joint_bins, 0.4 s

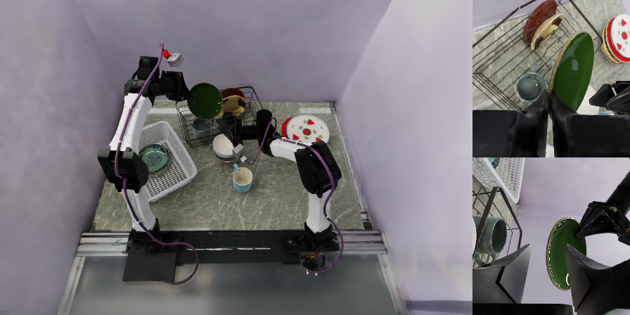R joints 27 113 69 38 -62 -100, 405 54 230, 0 100 -6, -8 6 100, 48. L joints -5 113 121 -45 32 -1, 499 170 306, 63 -59 -52, -48 -81 34, 5. Camera -178 3 969, 51 -2 -86, -1 -100 1

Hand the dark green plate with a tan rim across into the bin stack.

128 128 128 128 128 128 132 132 123 125 120 130 123 0
